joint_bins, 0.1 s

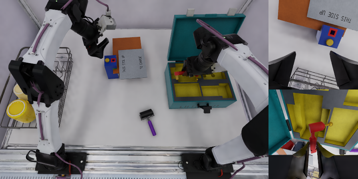R joints 10 97 83 -62 8 96, 359 -223 146, 26 -9 -96, -97 -8 -25, 17. L joints -11 133 138 -78 27 55, 472 165 164, 17 -49 -85, -94 -35 1, 86. Camera -1 0 728, 43 0 -90, 1 -100 0

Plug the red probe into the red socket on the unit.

137 118 116 151 139 132 6 128 128 128 128 128 128 255
